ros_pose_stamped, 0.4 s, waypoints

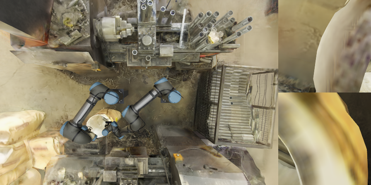R -428 438 541, 1 -1 -100, -7 -100 1, 54. L -491 761 557, 1 0 -100, 34 -94 0, 40. Camera 84 42 2112, -4 -1 -100, -2 -100 1
right_pose: {position: {x: -0.4280, y: 0.4377, z: 0.5407}, orientation: {x: 0.999, y: -0.037, z: 0.004, w: 0.004}}
right_gripper: {position: 0.0538}
left_pose: {position: {x: -0.4914, y: 0.7613, z: 0.5566}, orientation: {x: 0.985, y: 0.171, z: 0.004, w: 0.000}}
left_gripper: {position: 0.0398}

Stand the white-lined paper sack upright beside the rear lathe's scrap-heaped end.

right_pose: {position: {x: -0.4299, y: 0.4397, z: 0.5287}, orientation: {x: 0.999, y: -0.037, z: 0.003, w: 0.002}}
right_gripper: {position: 0.0144}
left_pose: {position: {x: -0.4914, y: 0.7613, z: 0.5426}, orientation: {x: 0.985, y: 0.172, z: 0.004, w: 0.001}}
left_gripper: {position: 0.0004}
